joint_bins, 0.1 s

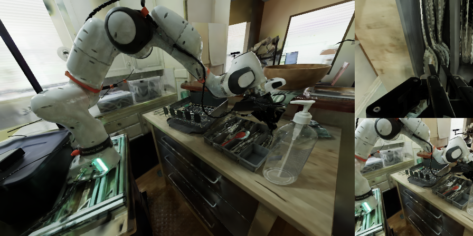R joints -16 43 -5 -87 -19 155 -6, 763 -291 79, 33 -32 -89, 1 94 -34, 10. Camera 215 -554 383, 30 85 -43, 92 -38 -11

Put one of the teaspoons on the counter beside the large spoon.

128 128 128 128 128 128 128 30
